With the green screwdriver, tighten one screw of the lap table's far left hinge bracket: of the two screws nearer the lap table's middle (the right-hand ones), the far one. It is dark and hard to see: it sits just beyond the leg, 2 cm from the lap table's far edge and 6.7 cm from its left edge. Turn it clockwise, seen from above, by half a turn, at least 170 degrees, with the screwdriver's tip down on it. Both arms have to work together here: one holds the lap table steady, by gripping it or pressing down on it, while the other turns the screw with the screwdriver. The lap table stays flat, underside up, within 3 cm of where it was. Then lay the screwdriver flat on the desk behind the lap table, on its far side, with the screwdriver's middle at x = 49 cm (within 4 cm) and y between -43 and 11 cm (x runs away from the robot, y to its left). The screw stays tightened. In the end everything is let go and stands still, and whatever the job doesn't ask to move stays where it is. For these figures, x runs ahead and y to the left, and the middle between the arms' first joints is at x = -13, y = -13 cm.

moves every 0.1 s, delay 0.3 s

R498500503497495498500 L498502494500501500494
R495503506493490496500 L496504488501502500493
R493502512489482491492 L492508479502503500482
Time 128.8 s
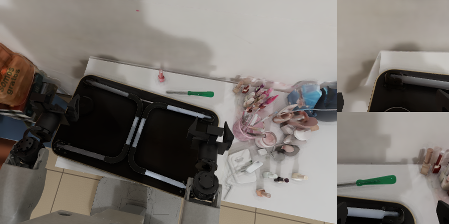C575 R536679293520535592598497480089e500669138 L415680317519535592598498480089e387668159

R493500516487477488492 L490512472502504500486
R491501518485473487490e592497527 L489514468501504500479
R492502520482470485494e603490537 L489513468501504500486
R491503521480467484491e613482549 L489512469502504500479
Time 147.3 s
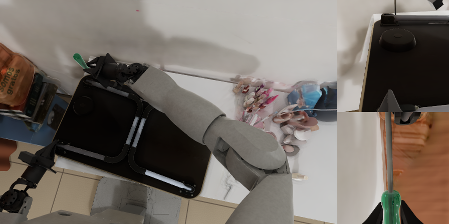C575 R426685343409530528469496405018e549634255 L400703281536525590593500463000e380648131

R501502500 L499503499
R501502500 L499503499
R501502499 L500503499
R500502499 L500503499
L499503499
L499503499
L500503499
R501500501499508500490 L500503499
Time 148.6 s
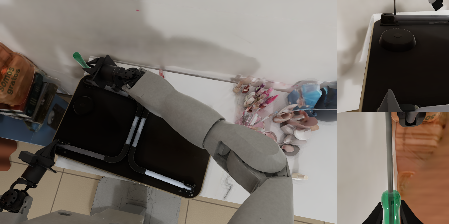C575 R426686345418530548449496414018e550637252 L400703281536525590593500463000e380648131

R502504500499520500490e495509493 L499503499
R502503501499520500490 L499503499
R503504501499521499490 L500503499
R502504500499520500490 L500503499
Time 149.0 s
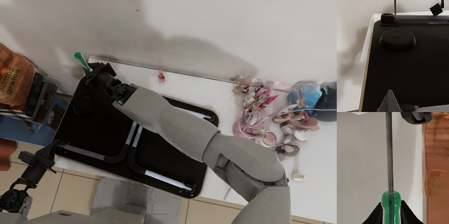C575 R427686345432529567429496430018e549642247 L400703281536525590593500463000e380648131

R502505500499520500490 L499503499
R501505500500520500490 L499503499
R502505500500521500490e477511500 L499503499
R502506500499521500490e476509502 L500503499
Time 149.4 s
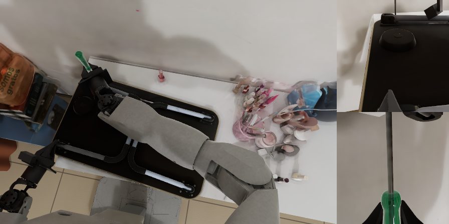C575 R428686346458530586410495457018e542648245 L400703281536525590593500463000e380648131

R501504501498520501490 L500503499
R502505501499520501490 L499503499
R502506499499520501490 L499503499
R501505499499520500490 L499503499
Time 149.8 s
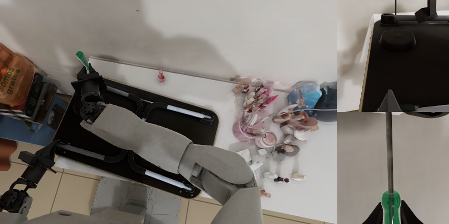C575 R429686346482530594402496482018e533652244 L400703281536525590593500463000e380648131

R501506499498520500490e467503506 L499503499
R502505499499520501490e467500509 L500503499
R502505500499520501490 L500503499
R502505500499521500490 L499503499
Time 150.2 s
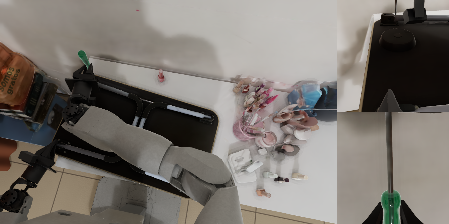C575 R430686346509529595401495511018e520656244 L400703281536525590593500463000e380648131

R500506499498512500490 L499503499
R500506500498504501490 L499503499
R502506500 L500503499
R502506500 L500503499
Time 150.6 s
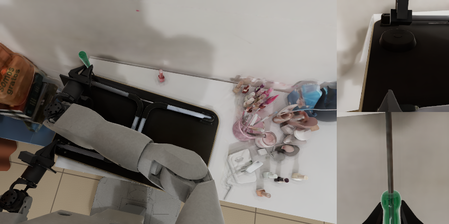C575 R431686346533529590407496536018e509656246 L400703281536525590593500463000e380648131

R500500500500500500490 L499503499
L499503499
L499503499
L500503499
L500503499
L499503499
L499503499
L499503499
L499503499
L500503499
L500503499
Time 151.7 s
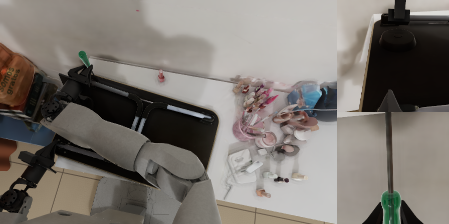C575 R431686346533529590407496536017e508656247 L400703281536525590593500463000e380648131

L499503499
R501492502 L499503499
R502484504 L499503499
R502485504500494500490 L499503499
R501486502501487499490 L500503499
R505488504501478499490e549486508 L500503499
R510489504500473498490e562480508 L499503498
R512486504500469498490 L499503499
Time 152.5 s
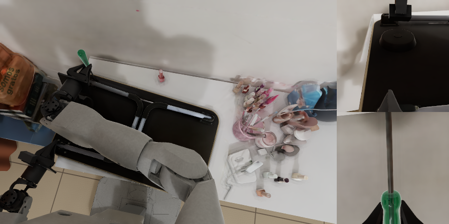C575 R429683346519531593402495522018e517653248 L400703281536525590593500463000e380648131

R511484504501467498490 L500503499
R509486504501466498490 L500503499
R509488505501467498490 L499503499
R508490506501468498490 L499503499
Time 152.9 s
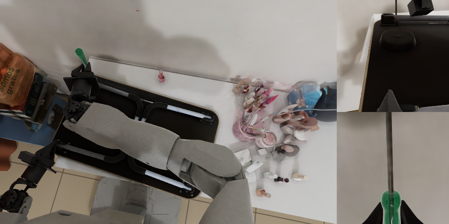C575 R428682346483533593402495483017e535647249 L400703281536525590593500463000e380648131

R506491506501469498490e529478503 L499503499
R505493507501470498490e519483503 L499503499
R502496505501470499490 L499503499
R502501502501471498490 L500503499
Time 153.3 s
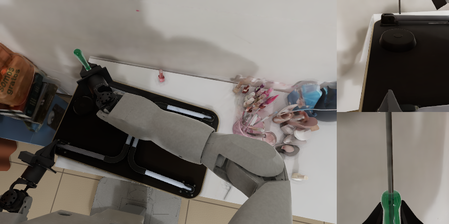C575 R429681345441535572422495438017e551636251 L400703281536525590593500463000e380648131

R503496506502474498490 L500503499
R502495508502481498490e494491512 L499503499
R498494507503486499490e490497508 L499503499
R495496502502490500490 L499503499
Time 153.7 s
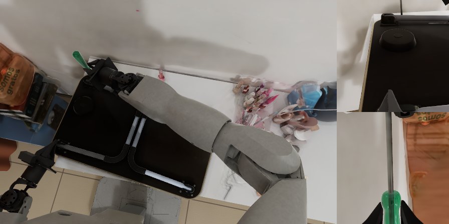C575 R429683343416537540454493411017e554630254 L400703281536525590593500463000e380648131

R495501498501494499490 L499503499
R497499501 L500503499
R497497501 L500503498
R498496502 L499503499
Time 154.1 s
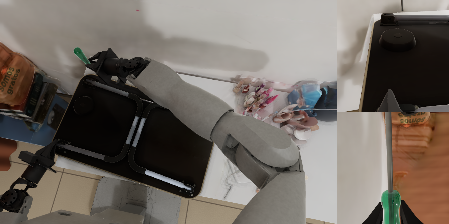C575 R429682344411537528468494406017e553628257 L400703281536525590593500463000e380648131

R498496502 L499503499
R498496502 L499503499
R498496502 L499503499
R498497501 L500503498
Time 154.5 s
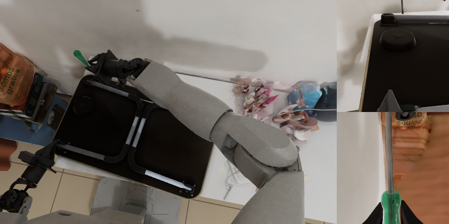C575 R429682344411537528468494405017e552628257 L400703281536525590593500463000e380648131

R499498501 L500503499
L499503499
L499503499
L500503499
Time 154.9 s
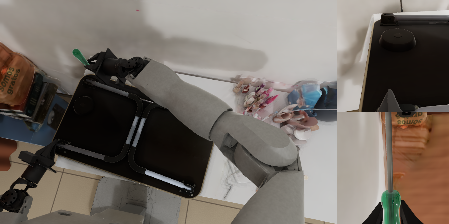C575 R429681344411537528468495405017e552628258 L400703281536525590593500463000e380648131

R499501499 L500503498
R497503498500500501490 L499503499
R496504499 L499503499
R495505498500500502490 L499503499
R497506499 L500503499
R498508498 L500503499
R498508498500501501490 L499503498
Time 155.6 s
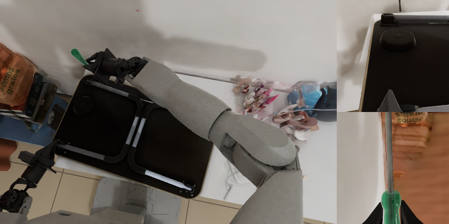C575 R427680345411535528469496405017e551628258 L400703281536525590593500463000e380648131

R497506498 L499503499
R497507498 L499503499
R498506499 L500503499
R499504499 L500503498
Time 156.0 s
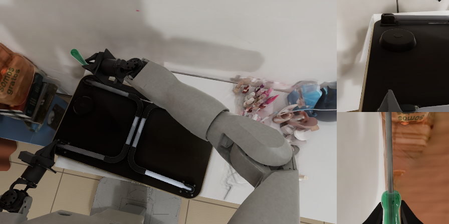C575 R426682344410533529468496405017e550629258 L400703281536525590593500463000e380648131

R500504498 L499503499
R500504498 L499503499
R500504498 L499503499
R500503498 L500503499
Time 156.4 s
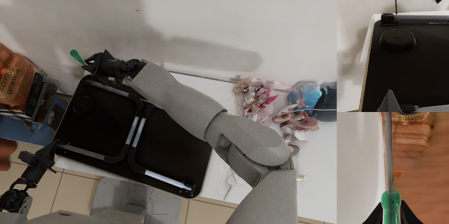C575 R426683345410533529468496405017e549630258 L400703281536525590593500463000e380648131

R500502499 L500503499
L499503499
L499503499
L500503499
R500502500500501501490 L499503498
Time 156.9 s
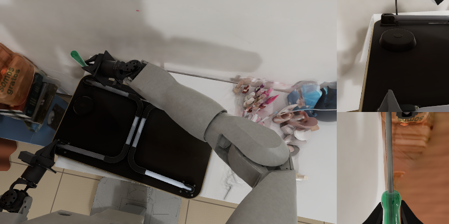C575 R426683344410533529468495405017e549631257 L400703281536525590593500463000e380648131

R499504501 L499503499
R499505500 L499503499
R499503500500501501490 L500503499
R499501500 L500503499
R500502499 L499503499
R500502500 L499503499
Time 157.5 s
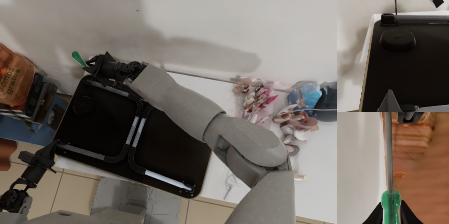C575 R426685345410532530467495406017e549632257 L400703281536525590593500463000e380648131

R500503500 L499503499
R501504499 L499503499
R501505498 L500503499
R501504499 L500503499
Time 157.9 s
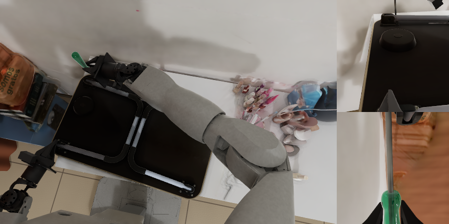C575 R426686344410531531466495406017e549632257 L400703281536525590593500463000e380648131

R501503499 L499503499
L499503499
L499503499
L499503499
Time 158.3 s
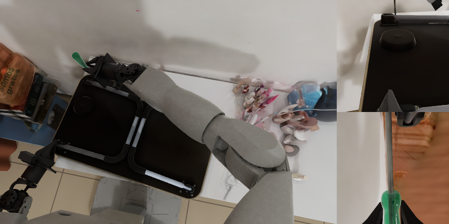C575 R426686344410531531466495406017e549633256 L400703281536525590593500463000e380648131

L499503498
L500503499
L500503499
L500503499
R501500501500508500490 L499503499
R501502502500517500490 L499503499
R500503500500521501490 L499503498
R501503499500520501490 L500503498
R502504500499520500490 L500503499
R503504500499520500490 L499502499
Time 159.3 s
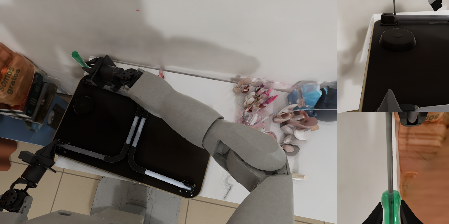C575 R426686345419531551446496416017e549636252 L400703281536525590593500463000e380648131

R502506500499520500490 L499503499
R502506500499520500490 L499503499
R503506500499520500490 L499503499
R503506500499520500490 L500503498
